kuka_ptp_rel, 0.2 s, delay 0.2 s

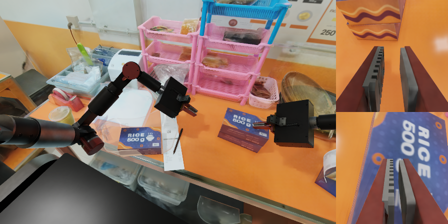R joints 153 -91 -88 -55 44 99 -93, 594 -101 138, 19 71 -68, 91 13 39, 4. L joints -122 -80 113 -99 -61 81 49, 559 140 132, 21 -80 -57, -98 -14 -17, 11. Torso joints 573. Base. Head 27 46. Camera 99 25 608, 62 32 -72, 45 -89 0

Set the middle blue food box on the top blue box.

R: PTP_REL {A1 1.43, A2 3.35, A3 1.73, A4 4.54, A5 0.75, A6 0.00, A7 -2.22}
R: GRIP(3.2)
L: PTP_REL {A1 -5.54, A2 -4.99, A3 1.20, A4 11.92, A5 -0.34, A6 -2.69, A7 6.13}
L: GRIP(10.7)
SET_base({forward 0.1, left 0.0, turn_left -0.13})
